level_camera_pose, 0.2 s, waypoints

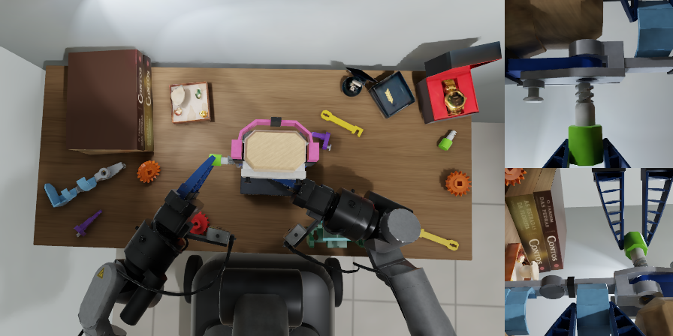R -5 702 39, -90 1 43, 0 -100 0, 22. L -103 657 53, 58 0 82, 0 100 0, 21. Camera 858, -4 100 6, 100 4 0
R499675260410501543500400500022 L474664263558500582500600500021

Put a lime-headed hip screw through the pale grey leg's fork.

R499675259410500543500400499009 L474664263558500582500600500006
